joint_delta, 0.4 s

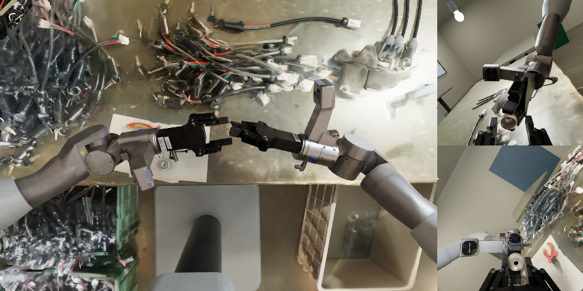R joints 47 65 -90 -92 111 4 57, 371 -96 155, 23 97 12, 50 -1 -86, 23. L joints -53 41 97 -89 -24 -41 -2, 367 -73 152, 12 -99 9, -86 -15 -49, 40. Camera 316 -66 699, 4 1 -100, -2 -100 -1

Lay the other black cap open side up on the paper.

R500500501500500502499489 L496492498504492506497475
